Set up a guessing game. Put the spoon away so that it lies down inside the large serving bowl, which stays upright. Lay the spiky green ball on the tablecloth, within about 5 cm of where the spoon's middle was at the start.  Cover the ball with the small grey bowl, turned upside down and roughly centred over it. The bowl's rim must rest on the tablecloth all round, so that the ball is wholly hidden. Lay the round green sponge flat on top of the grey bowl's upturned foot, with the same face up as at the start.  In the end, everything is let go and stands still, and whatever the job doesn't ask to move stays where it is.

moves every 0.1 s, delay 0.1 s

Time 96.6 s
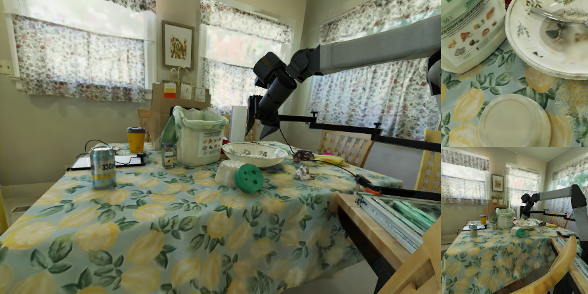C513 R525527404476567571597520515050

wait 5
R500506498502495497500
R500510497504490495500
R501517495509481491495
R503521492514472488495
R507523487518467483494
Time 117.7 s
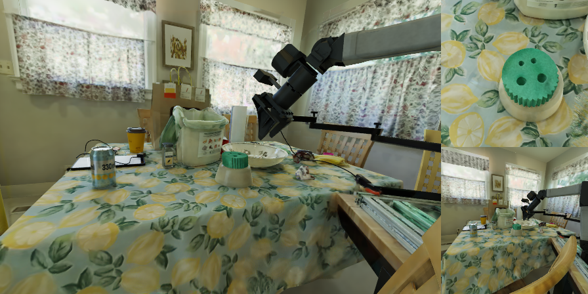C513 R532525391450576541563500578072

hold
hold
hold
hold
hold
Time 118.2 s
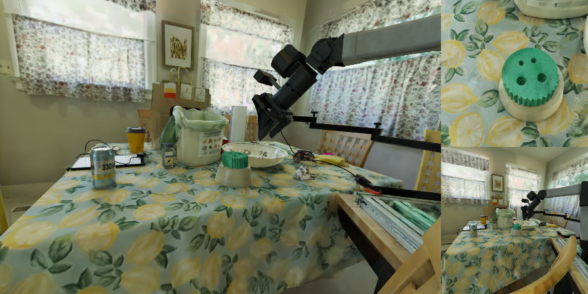C513 R532525391450577541563500578072

hold
hold
hold
hold
hold
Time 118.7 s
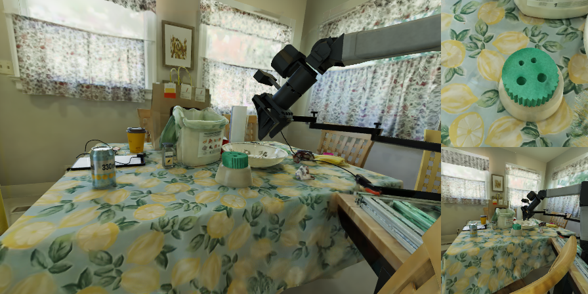C513 R532525391450577541563500578072

hold
hold
hold
hold
hold
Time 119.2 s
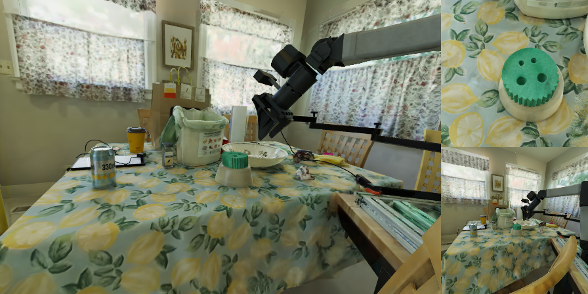C513 R532525391450577541563500578072

done
